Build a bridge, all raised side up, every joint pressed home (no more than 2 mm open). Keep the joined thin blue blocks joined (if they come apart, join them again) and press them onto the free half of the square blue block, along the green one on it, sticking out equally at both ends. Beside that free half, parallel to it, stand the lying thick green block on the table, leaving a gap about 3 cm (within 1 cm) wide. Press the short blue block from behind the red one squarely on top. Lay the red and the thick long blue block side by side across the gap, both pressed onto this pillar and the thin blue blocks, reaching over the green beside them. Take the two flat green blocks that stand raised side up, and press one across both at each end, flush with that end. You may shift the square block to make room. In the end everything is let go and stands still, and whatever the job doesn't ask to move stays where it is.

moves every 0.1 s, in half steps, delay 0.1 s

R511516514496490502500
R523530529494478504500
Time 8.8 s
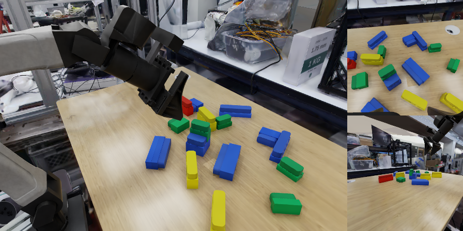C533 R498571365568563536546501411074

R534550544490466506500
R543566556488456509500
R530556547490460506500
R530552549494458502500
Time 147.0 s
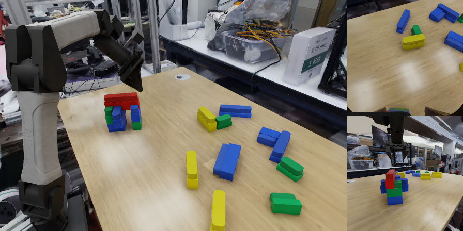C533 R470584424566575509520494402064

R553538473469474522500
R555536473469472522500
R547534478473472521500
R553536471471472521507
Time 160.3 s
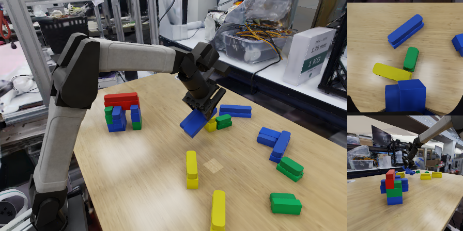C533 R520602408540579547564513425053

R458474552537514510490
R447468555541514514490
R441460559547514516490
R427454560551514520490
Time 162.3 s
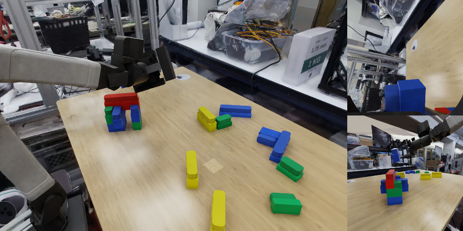C533 R469570426523529593524591466053

R421474490532486533490
R433484489525488529490
R440516493521488527490
R450542494521488525490
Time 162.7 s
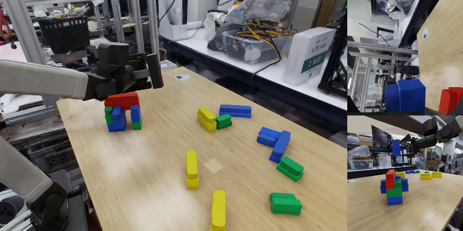C533 R458566424516519597514597479053

R460554494515490521490
R472568497511492516490
R486564505510496508490
R490574506508496506490
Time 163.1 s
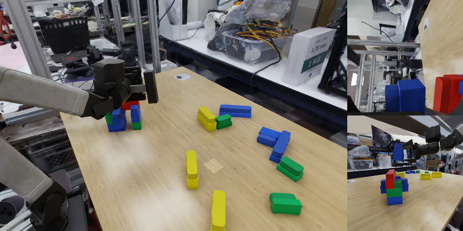C533 R453575423511514598506599486053

R490566504504496506490
R490554502504496504490
R490542500506496502490
R488542499504496502490
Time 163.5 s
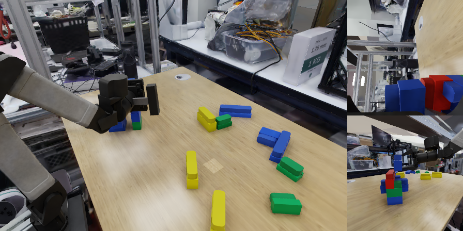C533 R453583423511514598505599486053

R488546499
R488542497
R488538497
R488538497
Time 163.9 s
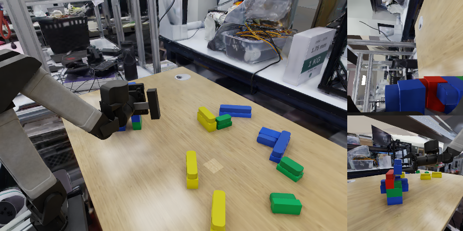C533 R453587423511512599506599487053

R488540497
R488542495498498506490
R486540495498498506490
R486532495498498506490
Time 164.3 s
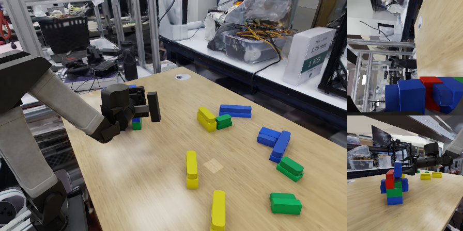C533 R453590423511512599506599487053

R488524497498498506490
R490522496498498506490
R490524496498498506490
R490524496498498506490
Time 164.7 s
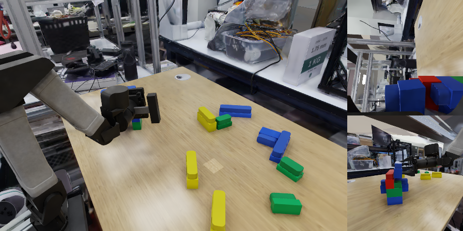C533 R453590423511511599507599488053

R490524496496498506490
R492514496
R496502498
hold
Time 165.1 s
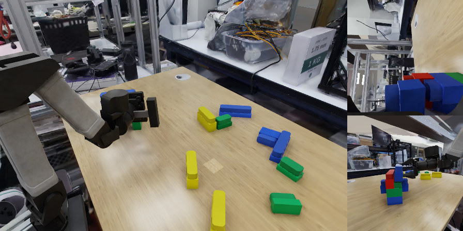C533 R452593423510513599504599487053

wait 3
R500508502496500502490
R498514504492500502490
R500518508488502505490
R500520508488502505490
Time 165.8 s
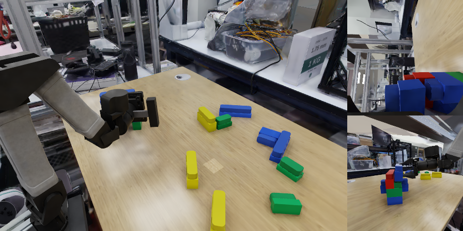C533 R451593423509513599504599487053

R506514506490502502490
R510506506494504500490
R512502505496504498490
R512500507
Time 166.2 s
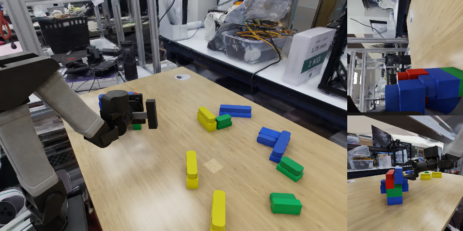C533 R450596423508517598502599483053

R512498507
R512498507
R508498506
R506500502
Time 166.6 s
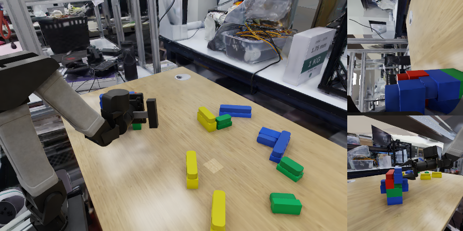C533 R451595424508517598502598482053

hold
hold
hold
R502504500498500502490
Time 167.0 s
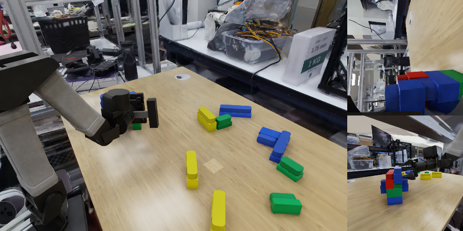C533 R451596424509518598502598482053

R502510500
R502510500
R500516500496500504490
R500516500
R500516500496500504490
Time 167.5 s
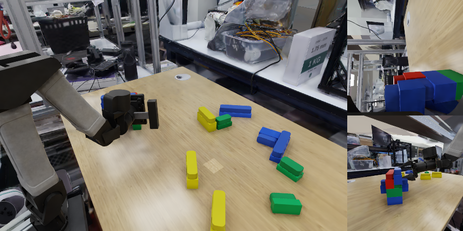C533 R451597424509520598501598480053

R500518500498502502490
R500520500500502500490
R500520500504500498490
R498516498
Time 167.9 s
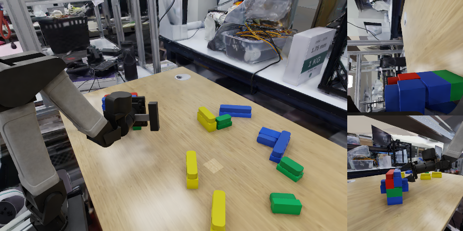C533 R452600424509521597500598479053

R496522494
R494522490
R493526488
R491532486496500504490
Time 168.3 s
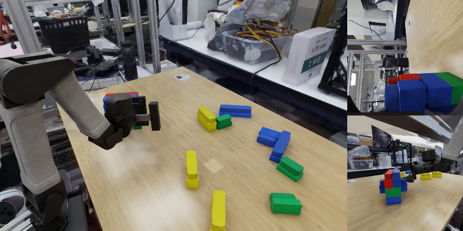C533 R452599425509517598503599483053

R491532486494500504490
R491532486492500504490
R491526486492500504490
R491520488492500504490
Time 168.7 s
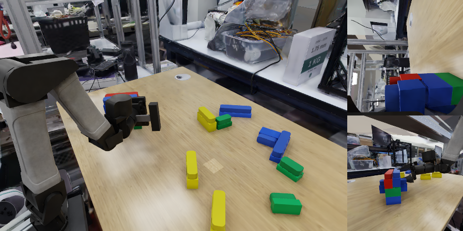C533 R452600425509515598503599484053

R491514488492500504490
R491510488492500504490
R491510488492500504490
R492512490492500504490
R492512490494500504490
R492512490494500504490
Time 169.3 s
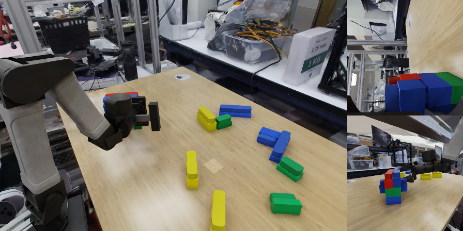C533 R452599425510516598503599483053

R492512490494500504490
R492512490494500504490
R492512490494500504490
R494512492
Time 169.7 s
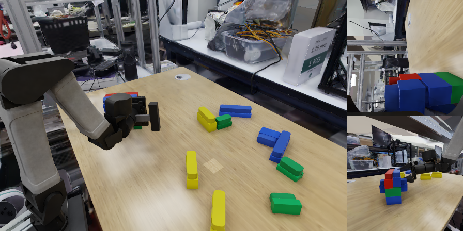C533 R452599425510517598502598483053

R494512494
R496512496
R496512496
R496510496
R496510498
R496510498
R496510498
R496510498
R498510498
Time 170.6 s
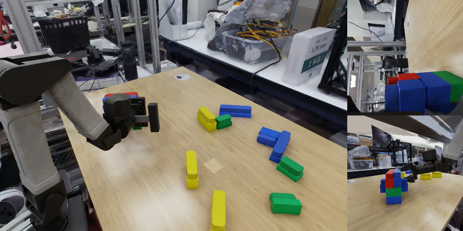C533 R452600424510518598501598482053

R498508498
R498508500
hold
hold
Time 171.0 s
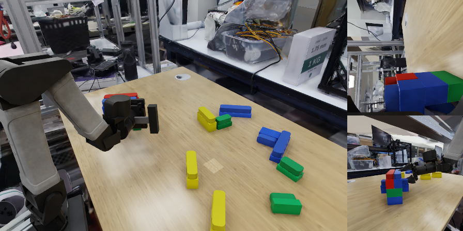C533 R451601424510519598501598480053

R502498502
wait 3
R502498502502500500515
R502498502502500500515
R502498502502500500514
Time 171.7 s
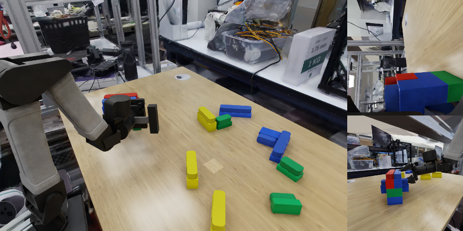C533 R451602424510520597501598480060

R502488502
R502482504506500496500
R502486502
R502486502
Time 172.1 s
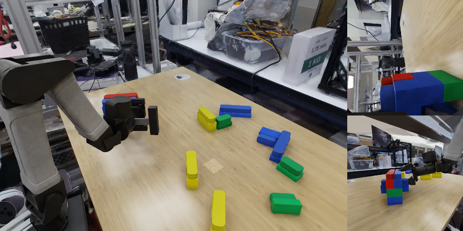C533 R451602424510521597500598479066

R502488502
R502488502
R502488502
R502488502
R502488502
R502488502
R502488502
R502490502
R502492502
R502494502
R502494502
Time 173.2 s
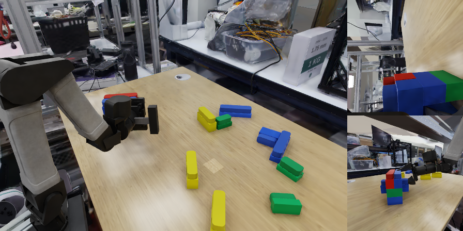C533 R451601424510519598501598480066

R502496502
R502496502
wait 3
R500500494
R497500486
R495500478
R493502472
R494508462
R496512456
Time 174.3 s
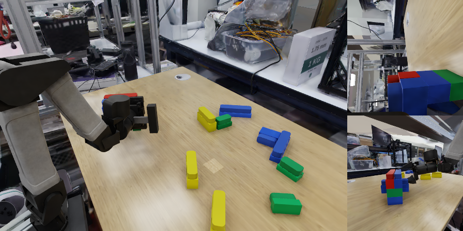C533 R451600422509518598502598482066

R506508452496502498500
R514504449494504494500
R537500476491508488500
R554506501485510487500
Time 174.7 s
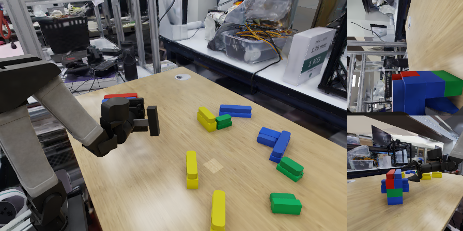C533 R454597417512516598505598483066

R547518514484508491500
R559518525480510491500
R569526527478514491500
R582532532473518489500
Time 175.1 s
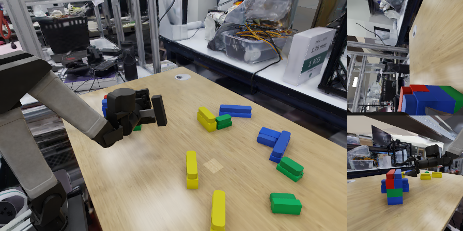C533 R461593420516516597515597482066

R565538521476516495500
R569544517472518495500
R575546516470518493500
R589544524468520492500
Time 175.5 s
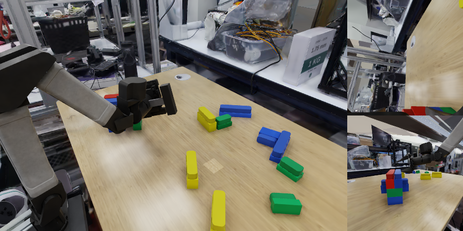C533 R471591426523520595521595475066

R573544515472518493500
R573548511470518493500
R576554508466518494500
R591552514461520490500
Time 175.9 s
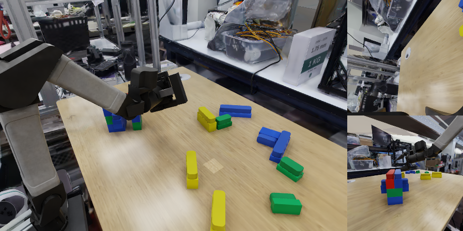C533 R482589431531525592528590467066

R572550505468518494500
R572554499466516494491
R576562496460516494491
R584564500458518494500
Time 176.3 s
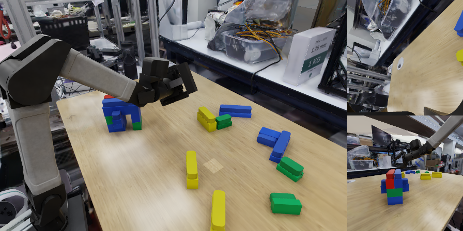C533 R493589435538530587533584456057

R592562496455518490496
R592566490451518490493
R579570484454516492500
R581576476450516492500
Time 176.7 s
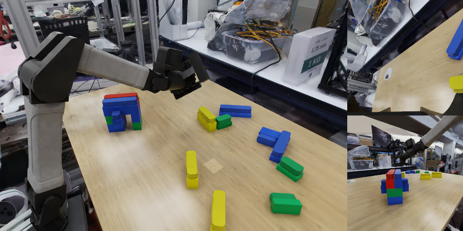C533 R508588438548538579538572441052

R583582470446516493495
R569578473452514496500
R570580465448512495500
R574584456442512495500
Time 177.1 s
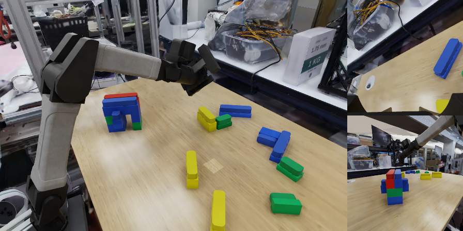C533 R518591438555546570540559430045

R582588452436512493500
R583590442434512493500
R551588441444510501500
R541590438446508503500
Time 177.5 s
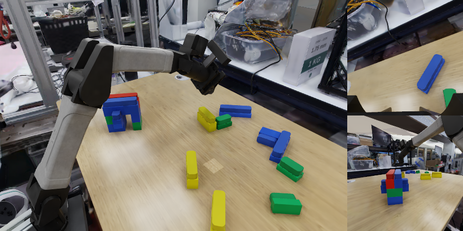C533 R533594436563555556542537417046

R533590440448506504500
R535584446450506502500
R526576453460506504500
R518574451462506506500
